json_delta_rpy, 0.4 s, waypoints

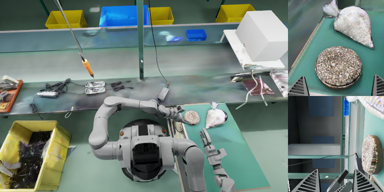R 190 -450 134, 99 15 0, 0 0 -100, 61. L 338 -351 95, 17 -70 -69, -97 -26 2, 119. Camera -179 12 1275, 53 -2 -85, -5 -100 0

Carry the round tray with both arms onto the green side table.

{"right": {"position": {"x": 0.1, "y": 0.4, "z": 0.0}, "rotation": {"roll": 0.0, "pitch": 0.0, "yaw": 0.6}}, "left": {"position": {"x": 0.7, "y": -0.1, "z": 5.9}, "rotation": {"roll": 2.5, "pitch": -0.1, "yaw": -0.1}, "grip": 1.00}}
